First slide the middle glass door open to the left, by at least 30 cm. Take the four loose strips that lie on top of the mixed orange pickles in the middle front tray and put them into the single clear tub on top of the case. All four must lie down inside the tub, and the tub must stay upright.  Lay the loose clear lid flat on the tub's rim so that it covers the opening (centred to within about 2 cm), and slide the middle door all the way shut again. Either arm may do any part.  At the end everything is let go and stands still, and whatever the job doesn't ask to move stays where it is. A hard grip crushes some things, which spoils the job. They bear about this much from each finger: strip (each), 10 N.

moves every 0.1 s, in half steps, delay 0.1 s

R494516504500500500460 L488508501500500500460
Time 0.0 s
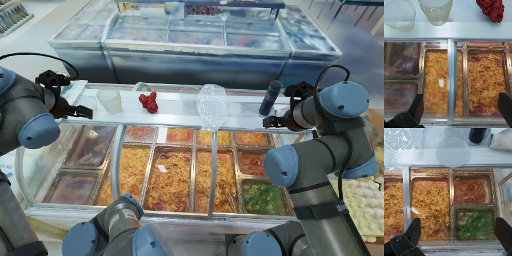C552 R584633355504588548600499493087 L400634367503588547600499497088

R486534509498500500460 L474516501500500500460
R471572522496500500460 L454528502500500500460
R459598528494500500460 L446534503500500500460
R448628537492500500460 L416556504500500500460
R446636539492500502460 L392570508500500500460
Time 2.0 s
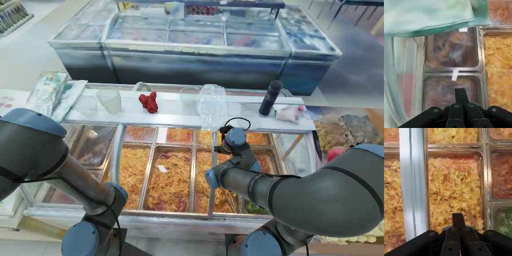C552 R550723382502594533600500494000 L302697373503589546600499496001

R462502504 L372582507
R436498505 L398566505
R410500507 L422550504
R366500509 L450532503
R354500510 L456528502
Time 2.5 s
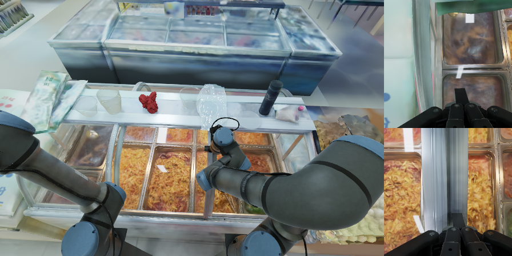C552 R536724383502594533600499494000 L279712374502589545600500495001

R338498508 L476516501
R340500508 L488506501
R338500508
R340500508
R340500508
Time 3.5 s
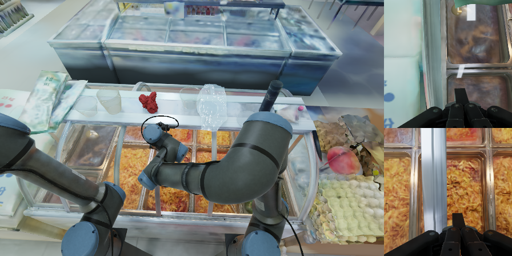C552 R464723387502594533600499494000 L275714374502589546600500495001

R368502505
R388502504
R414500504
R422500504
R454502502
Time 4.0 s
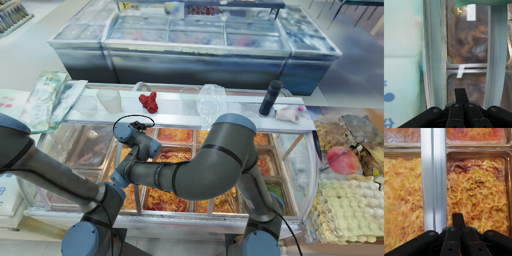C552 R437724388502594533600500494000 L275714374502589546600500495001

R478502501
R498500500
hold
hold
hold
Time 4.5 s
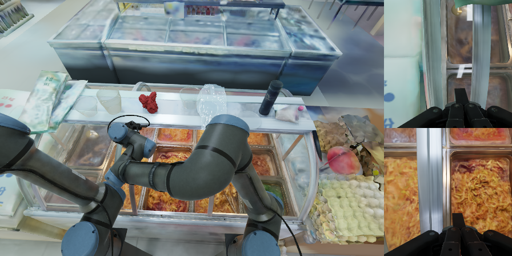C552 R433724388502594533600499494000 L275714374502589546600500495001

hold
R532498496
R564496493
R604508489496524506500
R616524488493546510500
R596548489487580515500
R566558491485592517500
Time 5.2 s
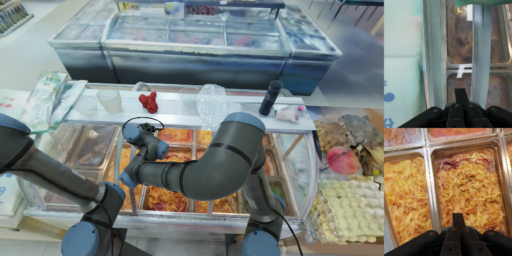C552 R448726386504595531598502481000 L275714374502589546600500495001

R540570492483606519514
R534574492483606519513
R528578493481610519512
R526576495481610521500
R524572495483606519500
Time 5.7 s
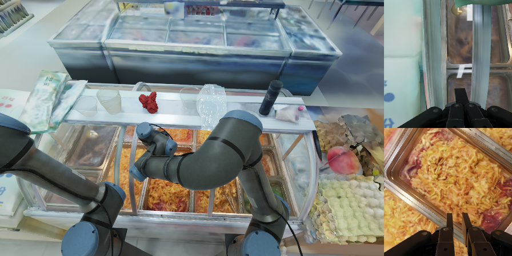C552 R459742384507599510546506411013 L275714374502589546600500495001

R522568495483600519500
R514544495491562511500
R508520498496526504500
hold
hold
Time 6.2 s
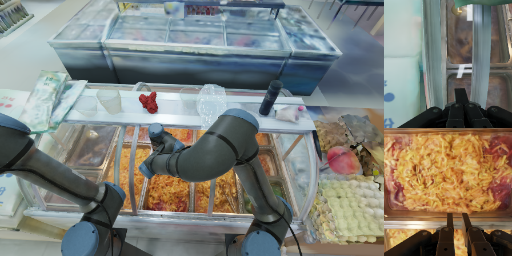C552 R463752384500600500494500400012 L275714374502589546600500495001

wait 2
R500526502500520500500
R498550504500542500500
R496578506500566500500
R496586508500576500500
R496594508500582500500
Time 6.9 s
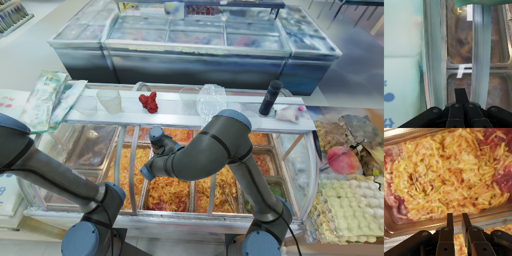C552 R462760384500600500473500404012 L275714374502589546600500495001

R496594508500582500500
R496596508500582500500
R497596510500582502500
R495598514500582502500
R493600518500582500500
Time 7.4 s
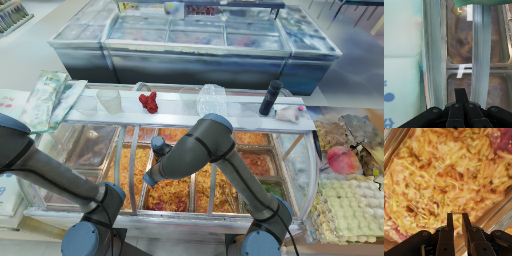C552 R461784386500600500416500445012 L275714374502589546600500495001

R487610529500578500500
R484616539500576500500
R477608561500552500500
R472598578500532500500
R474574575500510500500
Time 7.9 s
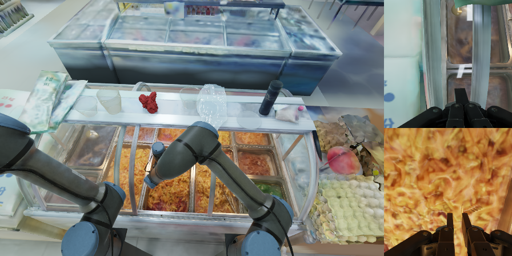C552 R457808395500600500400500497012 L275714374502589546600500495001

R479560565
R490530535
R497514516
hold
hold
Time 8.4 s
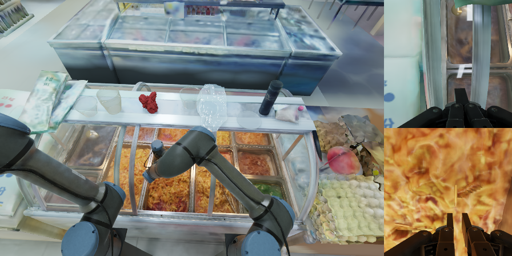C552 R454818405500600500400500500012 L275714374502589546600500495001

hold
R499518486
R501536472
R500548468
R501546476
R501540490
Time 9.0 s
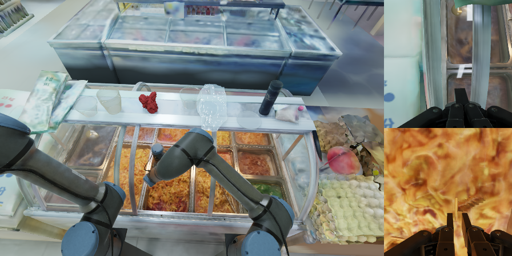C552 R454822401500600500400500500012 L275714374502589546600500495001

R500534496
R500520500
R502514498
R504508496
R504508496
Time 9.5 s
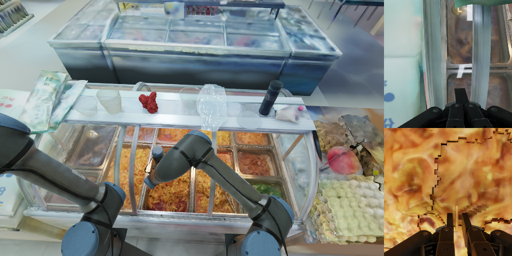C552 R453828400500600500400500500012 L275714374502589546600500495001

R506506496
R504506496
R504506496
R504506496
R506504496
R506502496
R506502496500500498491
R504502496500500498491
R504502498500500500491
R502496496
hold
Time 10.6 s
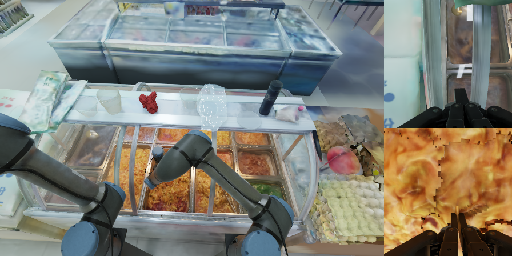C552 R455828399500600500400500500003 L275714374502589546600500495001

R504498498
hold
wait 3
R500468498
R502438496
R519404473
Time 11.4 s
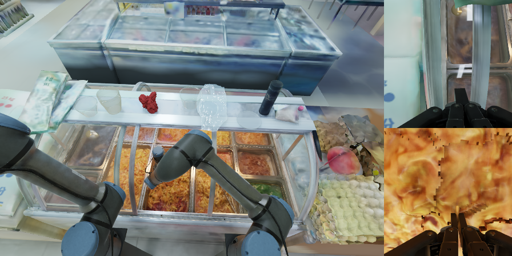C552 R454827399500600500400500500003 L275714374502589546600500495001

R532392454
R535402446
R528420457
R517460473
R507482488
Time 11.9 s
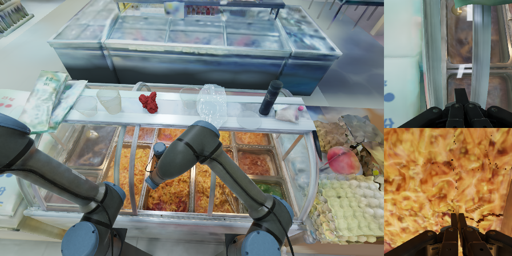C552 R461804391500600500400500500003 L275714374502589546600500495001

hold
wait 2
R501470490
R501438482
R509386486
R518360493
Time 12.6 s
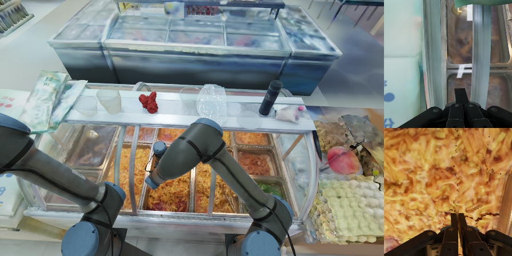C552 R461798389500600500400500500003 L275714374502589546600500495001

R528340503
R532342506
R534342508
R534342508
R534340508
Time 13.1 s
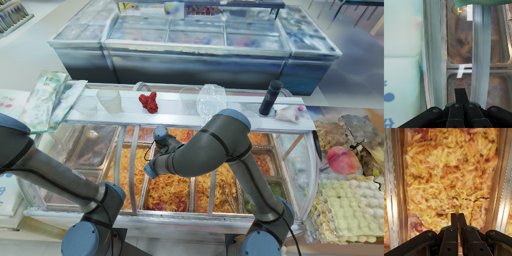C552 R467761388500600500400500500003 L275714374502589546600500495001

R532340508
R532342508
R533340510
R533340510
R533340510
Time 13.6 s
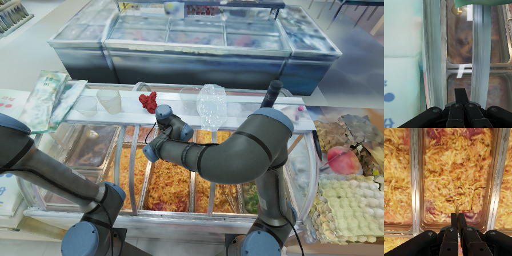C552 R475724390500600500400500500003 L275714374502589546600500495001

R535342516
R537342522
R540350544
R543358562
R549388598
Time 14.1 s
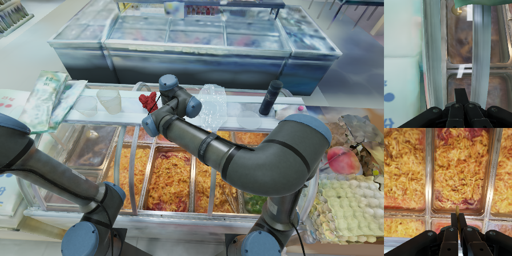C552 R482692394500600500400500500003 L275714374502589546600500495001

R552412617
R551460642
R548484650
R544512656
R542520654
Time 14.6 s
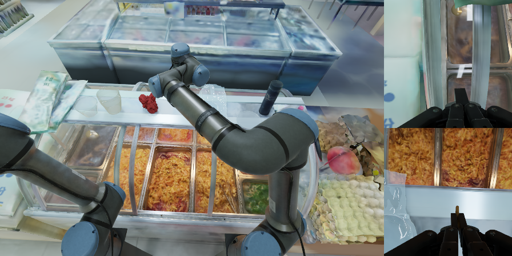C552 R494674425500600501400500500003 L275714374502589546600500495001

R540528650
R540528648
R532524619
R525518589
R512512541
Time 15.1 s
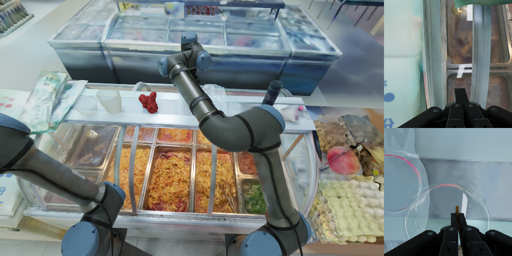C552 R502679457500600501400500500003 L275714374502589546600500495001

R507508518
R502504500
hold
hold
hold
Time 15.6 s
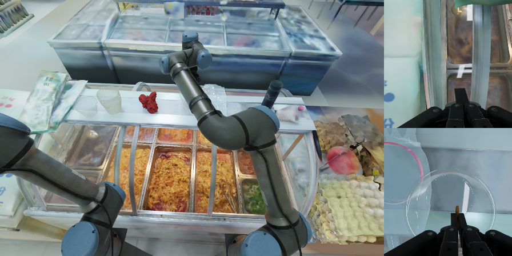C552 R503680461500600501400500500003 L275714374502589546600500495001

hold
R510528493
R515552489
R519576485
R515578489
R510576493
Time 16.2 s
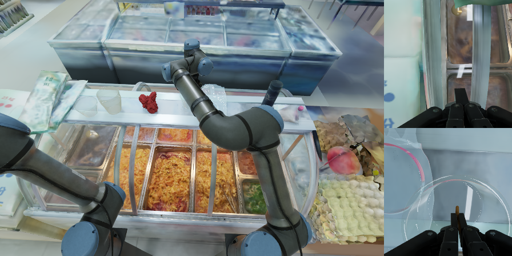C552 R506690459500600500400500500003 L275714374502589546600500495001

R504564498
R500534500
R500516500
R500502500500500500514
R500502500498500500509
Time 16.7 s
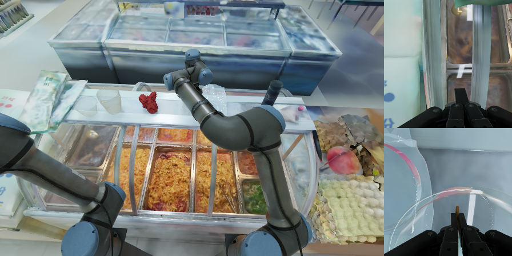C552 R506700458500600500400500500003 L275714374502589546600500495001

R500500500500500500509
hold
hold
R498496500
hold
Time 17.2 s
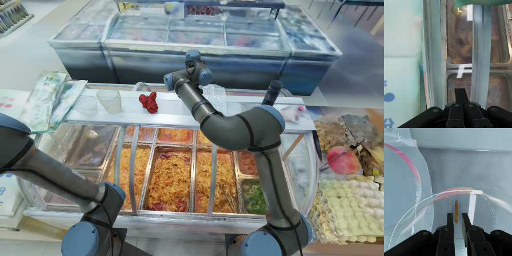C552 R507701458500600500400500500012 L275714374502589546600500495001

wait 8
R500470500
R500440500
R500392494
R497368488
R483380441
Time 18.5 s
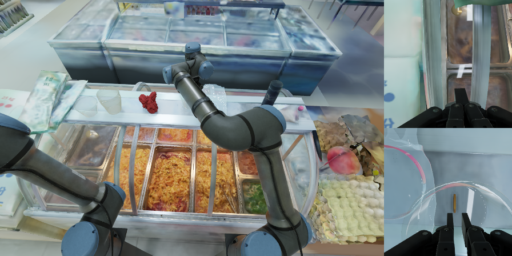C552 R506688458500600500400500500012 L275714374502589546600500495001

R471414399
R461456358
R460476354
R458492348
R458490350
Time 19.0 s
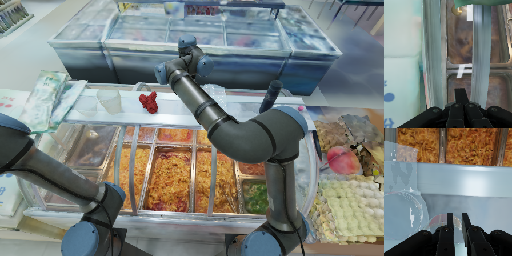C552 R499672432500600500400500500012 L275714374502589546600500495001

R458502350498494500500
R458510350500486500500
R460534352500470500500
R463550356500460500500
R469580373500440498500
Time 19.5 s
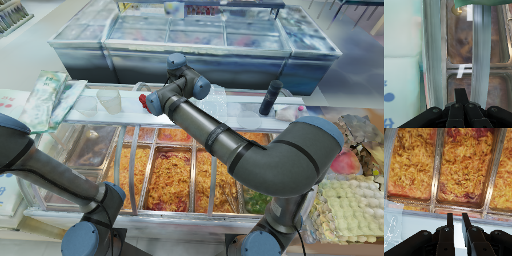C552 R490675398500600500401500488012 L275714374502589546600500495001

R474598387500428498500
R482612419500418500500
R489616436498416500500
R492620454498414500500
R494624458500414498500
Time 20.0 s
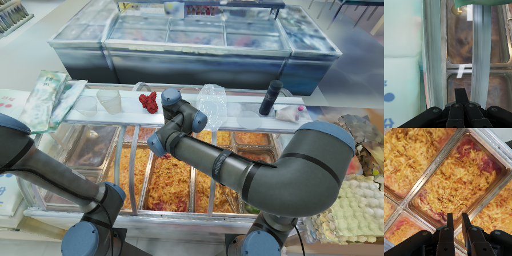C552 R485698377500600500424500435012 L275714374502589546600500495001

R496622464500416500500
R498624466500416500500
R498622466498416500500
R496624464500416498500
R496622464500416498500
